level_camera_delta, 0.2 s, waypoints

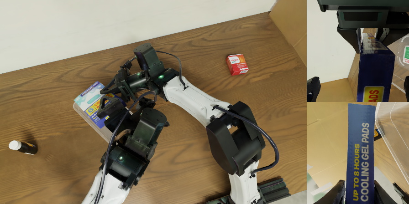R -154 587 260, -93 26 -27, 34 88 -32, 27. L -119 541 195, -50 42 76, 34 90 -27, 85. Camera 776, 0 93 37, 100 0 0

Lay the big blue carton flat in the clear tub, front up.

R500500500500500500473 L495509501497501500501
